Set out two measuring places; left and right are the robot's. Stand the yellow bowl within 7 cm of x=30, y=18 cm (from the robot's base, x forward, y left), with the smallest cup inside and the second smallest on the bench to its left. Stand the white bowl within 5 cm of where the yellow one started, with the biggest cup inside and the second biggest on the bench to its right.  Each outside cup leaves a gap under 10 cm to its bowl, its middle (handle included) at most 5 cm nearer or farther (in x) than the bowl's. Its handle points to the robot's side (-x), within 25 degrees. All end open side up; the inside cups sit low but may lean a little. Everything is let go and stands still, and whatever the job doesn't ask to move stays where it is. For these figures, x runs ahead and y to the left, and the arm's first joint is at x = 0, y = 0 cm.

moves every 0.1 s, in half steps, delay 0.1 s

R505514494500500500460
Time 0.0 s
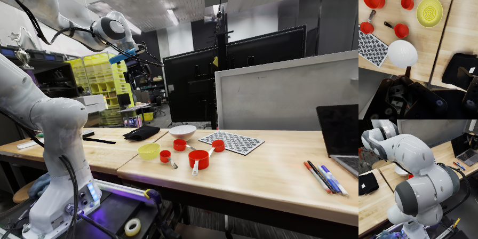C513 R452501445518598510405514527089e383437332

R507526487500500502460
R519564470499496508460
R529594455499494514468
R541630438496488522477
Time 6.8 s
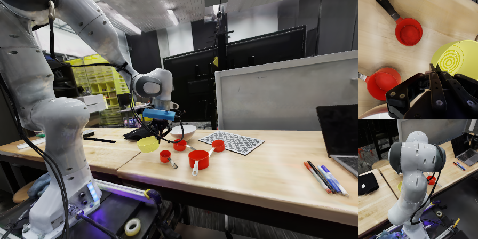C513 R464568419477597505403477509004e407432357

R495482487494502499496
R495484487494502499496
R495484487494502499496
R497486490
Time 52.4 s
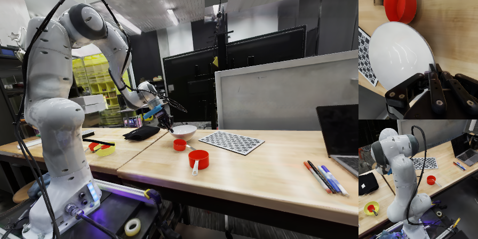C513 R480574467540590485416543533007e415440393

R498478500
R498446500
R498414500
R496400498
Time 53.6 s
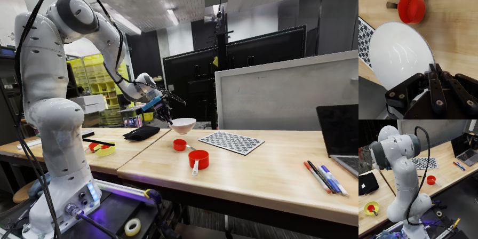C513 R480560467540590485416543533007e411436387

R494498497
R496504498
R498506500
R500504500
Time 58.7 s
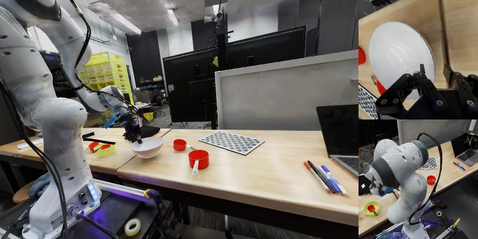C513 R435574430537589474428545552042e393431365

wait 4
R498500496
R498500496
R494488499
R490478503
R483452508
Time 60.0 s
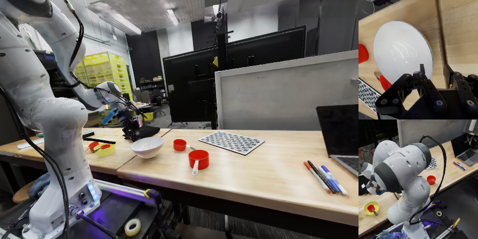C513 R434565432537590476428544553042e389431357

R602442424504484522500
R627466400505480529500
R638484392509476531500
R642494394513472531500
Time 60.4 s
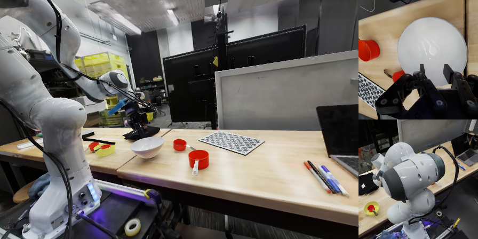C513 R452558421528594480420534549042e387433345

R641500398513470529500
R641500402513470528500
R646500407513470526500
R654500409513470526500
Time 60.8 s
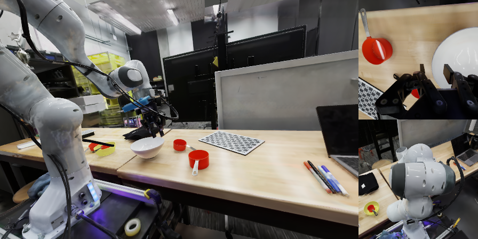C513 R473558405516598491410518540042e390434340

R658506410513470526500
R647524423510476521500
R631540435505482515500
R592550463499486510500
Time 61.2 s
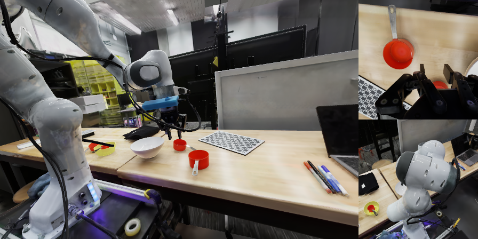C513 R493559391506600501405505530042e398433343

R562554484495490506500
R538538498494494503500
R526522501496496502500
R520508500
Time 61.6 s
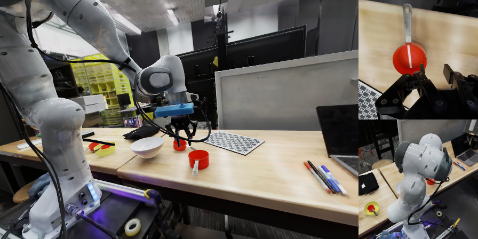C513 R498566389504600499404504528042e406432351

R518500498
R516496498
R514496499
R512498499
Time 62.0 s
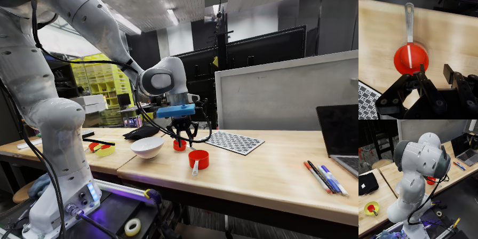C513 R499566389504600499404504527042e408432353

R506500501
hold
hold
hold
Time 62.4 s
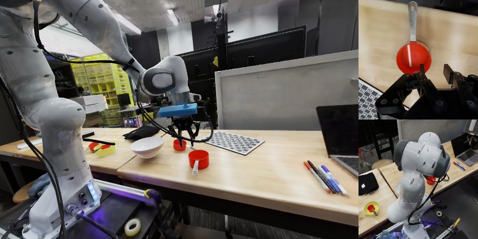C513 R501566389504600499404504527042e408432354

hold
hold
hold
R498512498
R498524498500498500500
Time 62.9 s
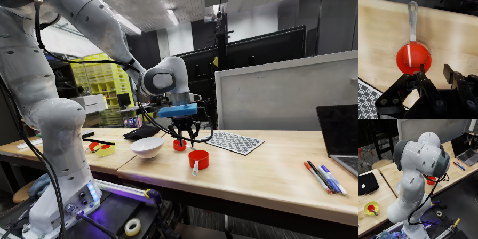C513 R500566389504600499404504527042e409432355

R500550498
R502572498500496500500
R502576498
R503572494
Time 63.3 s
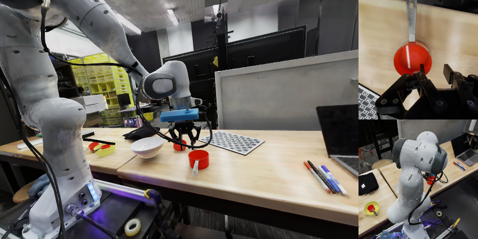C513 R500572389502600501403502526042e412433361

R503556494496498498500
R503542494
R503528494
R500520496
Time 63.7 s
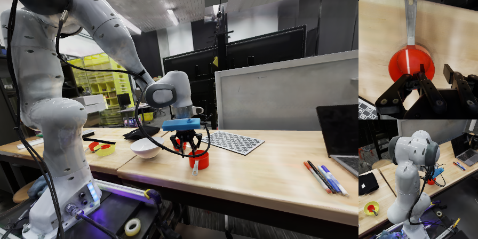C513 R501579389502600500403502525042e416434369

R500512500500500496460
R500508502500500496460
R500506502500500496461
R498504504500500498470
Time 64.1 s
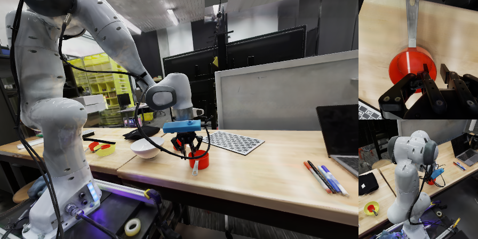C513 R501580388503600499403503525021e417434371

R496504502500500498479
R496504502500500498488
R496504502
R496504502
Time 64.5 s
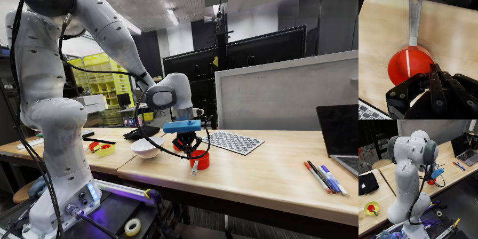C513 R501580389503600499403503525004e417434371

R494504501
R494504499
R494504499
R494504499
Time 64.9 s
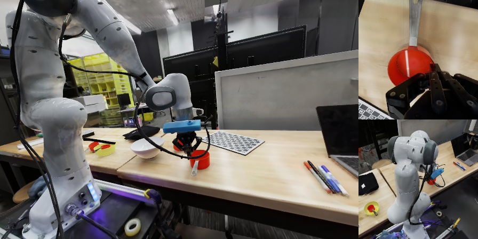C513 R502580389504600500403504524004e417434370

R494504499
R494492499
R494478499
R494446499
R492414499
R492406499
R494406495506504503496
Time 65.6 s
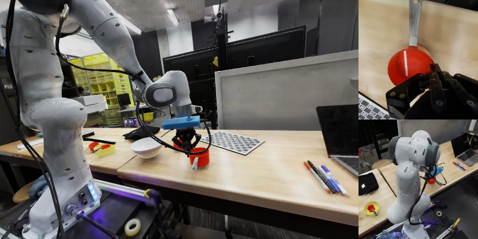C513 R501575390505600497403505523004e414433365

R495430491506504503496
R495454489
R493472489
R493484489
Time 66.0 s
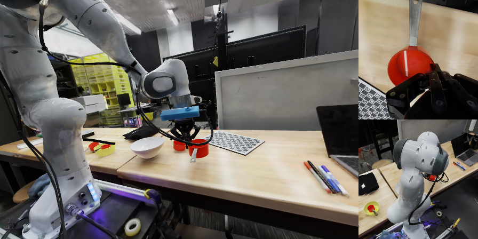C513 R502567390505600502403505523004e410432356

R493488489496502504496
R493488489496502504496
R497486492
R501486494
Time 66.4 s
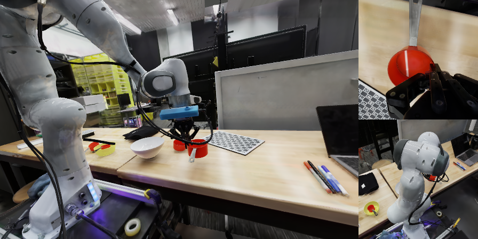C513 R500567389504600500403504524004e409432355

R502490496
R502494498
R502500500
hold
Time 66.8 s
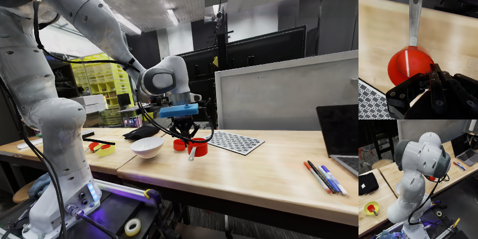C513 R501565388504600500403504524004e408432354

hold
hold
hold
hold
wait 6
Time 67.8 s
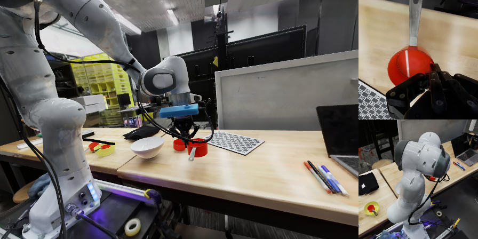C513 R501566388503600499403503524004e409432354

R502500504
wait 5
R498488504
R493476505
R466458519498504500496
R437442530496506502496
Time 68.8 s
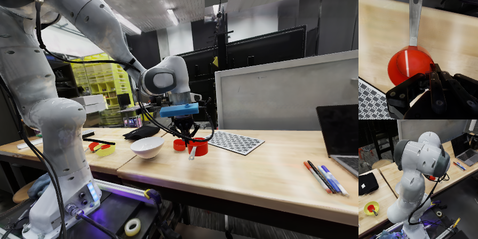C513 R500565390504600499403504525004e407432353

R399436548494510503496
R367436557494512503496
R345448562494514503496
R335458561492516503496
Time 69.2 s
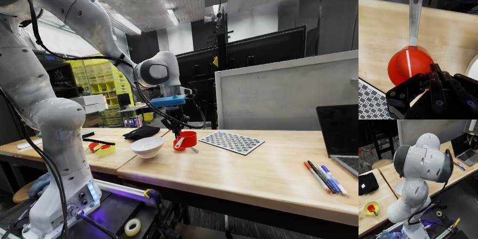C513 R485557401500600494405502530004e400432346

R333468559490516501496
R335474559488516501496
R335482561488516503496
R337490564489518505496
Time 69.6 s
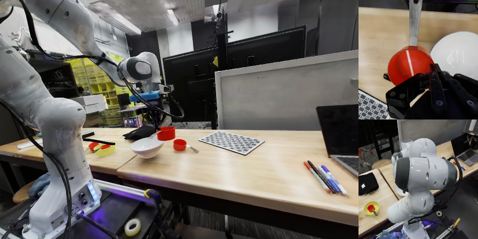C513 R462552413499599487407503537004e393433341

R360504552492514503496
R381516542494510503496
R422528518496508502496
R454534501496506502496
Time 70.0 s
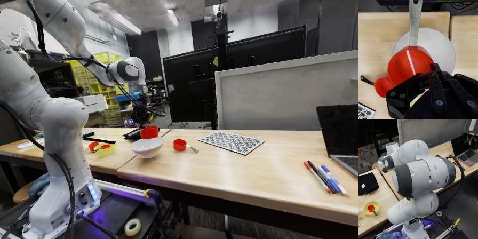C513 R443553422497599484409504542004e392433340

R479528492
R491522493
R494514497
R496510498
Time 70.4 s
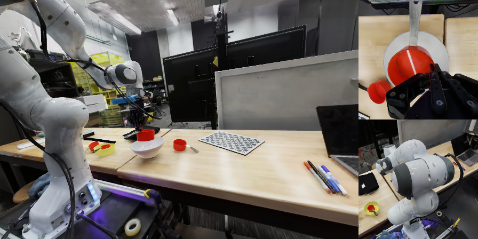C513 R441556422496598482410504543004e392433341

R496508498
R494508497
R496508498
R496506498
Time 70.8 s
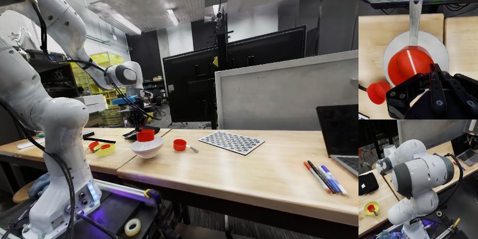C513 R441556422496598482410504543004e392433342

R498502498
hold
hold
hold
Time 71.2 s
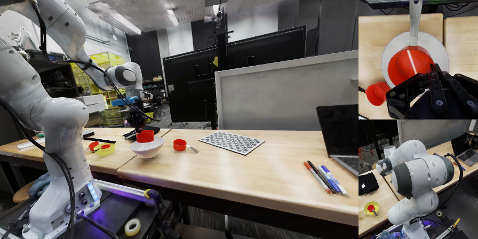C513 R441557422496598483410504544004e392433342

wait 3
R500514500
R498528502
R498560502
R498586502
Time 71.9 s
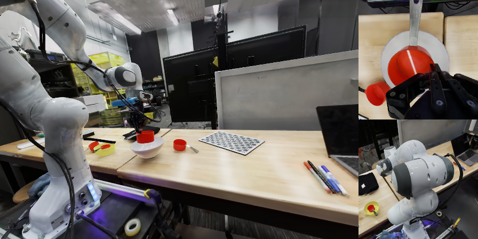C513 R440559422497599484410504543004e393433343

R500590500
R504584498
R506564499
R508548499
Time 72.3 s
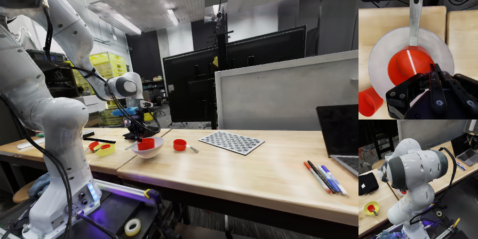C513 R439571422496599484410504543004e396431350

R508534499
R508524499
R508516499
R506510499
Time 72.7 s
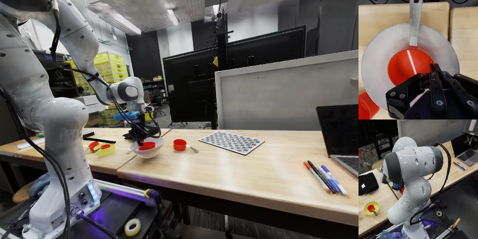C513 R440574422496599484410504543004e398431355

R506508497
R506508499
R506508499
R504508498
R502506498
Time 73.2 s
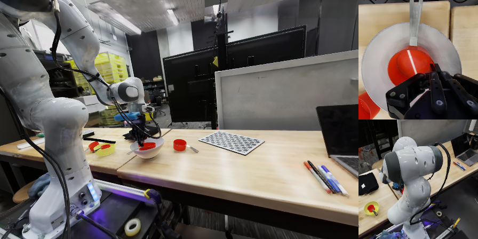C513 R440575422496599484410504544004e398431356

R502504500
hold
hold
R500504500498498500517
R500504500498498500517
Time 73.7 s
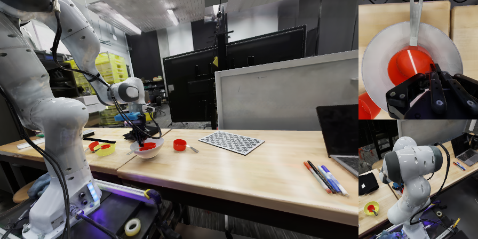C513 R440575422496599484410504544004e398431356

R500504500498498500516
R500502500498498500512
hold
R504494504
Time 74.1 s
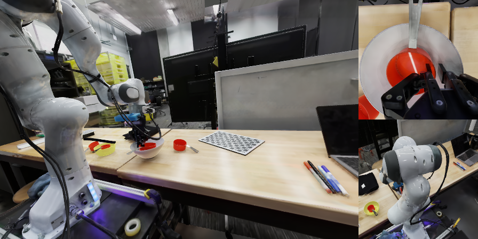C513 R440576422495598482410504544020e399431357

R506494503
R504496500
R502496498
hold
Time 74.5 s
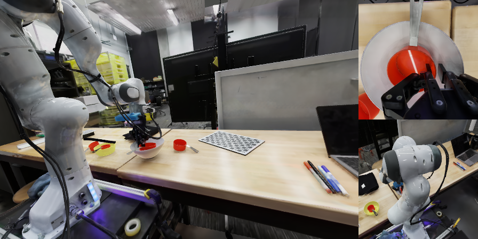C513 R440575422496598483410504543020e399431357

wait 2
R500484502
R500472504
R501444506
R503420508500498502500
R531412515504476504518
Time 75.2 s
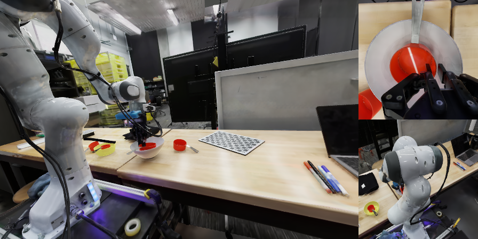C513 R442571423497598483410504543020e398431354

R558416520507454509518
R586438521509428511515
R606458521509412513506
R616478522507404513500
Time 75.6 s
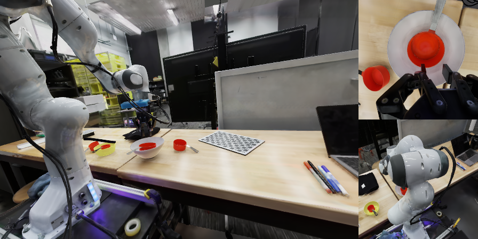C513 R453559427498599489401500516038e398432350

R620492526507398513500
R625504531505396511500
R627512537505394509500
R628518543507394509500
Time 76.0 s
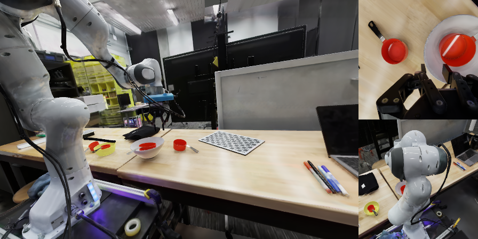C513 R471556429498600493407496465038e404432357

R630524548509396507500
R626534545508408505500
R622546543508420503500
R587554535504446502500
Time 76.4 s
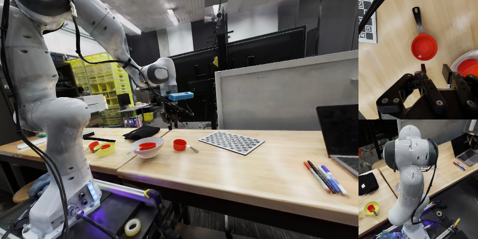C513 R489558433498600498434497425038e410433370

R555558528502468500500
R530546519500484500500
R514530516500492500500
R509516513
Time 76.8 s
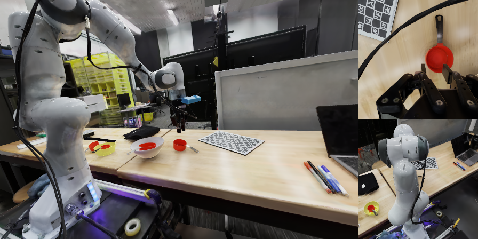C513 R496565435499600496443496418038e414435380

R505508515504496502500
R503506514506496503500
R501508512506498503500
R501508508
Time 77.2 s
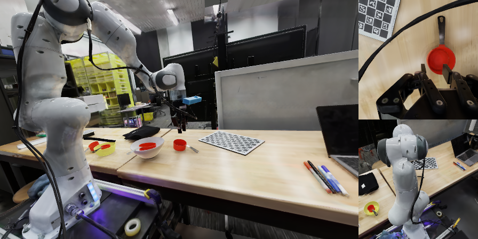C513 R496565436498600497444497417038e414436382

R501508506
R502506504
hold
hold
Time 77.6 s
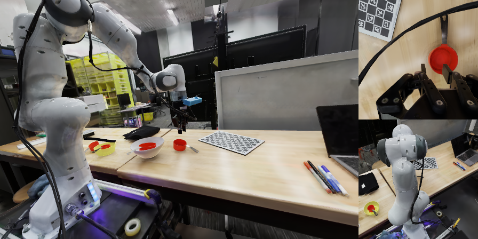C513 R496566437498600498444497417038e415436383

hold
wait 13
R498512500
R498524500
R498550500500502500500
